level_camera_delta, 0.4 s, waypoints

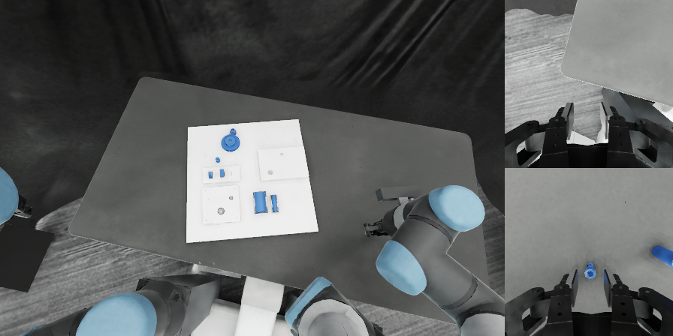R 338 700 97, -1 100 0, 100 1 8, 28. L -468 490 105, 0 100 0, 100 0 9, 29. Camera 758, 0 93 37, 100 0 0

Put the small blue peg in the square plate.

R499521500500500500501 L500500500500500500501
